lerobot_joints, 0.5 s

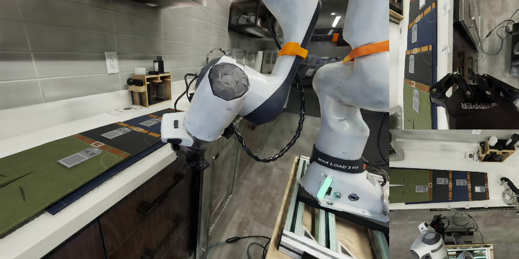R joints 41 5 5 -147 -68 138 17, 379 249 215, 51 -34 -79, -85 -4 -53, 28. Camera 80 649 523, 50 -78 -37, -83 -55 3
{"j1.pos": 40.7, "j2.pos": 5.3, "j3.pos": 5.4, "j4.pos": -147.2, "j5.pos": -68.1, "j6.pos": 138.1, "j7.pos": 16.7, "grip.pos": 32}

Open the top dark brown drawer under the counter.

{"j1.pos": 45.7, "j2.pos": 23.0, "j3.pos": 5.7, "j4.pos": -136.0, "j5.pos": -78.1, "j6.pos": 131.1, "j7.pos": 34.7, "grip.pos": 32}
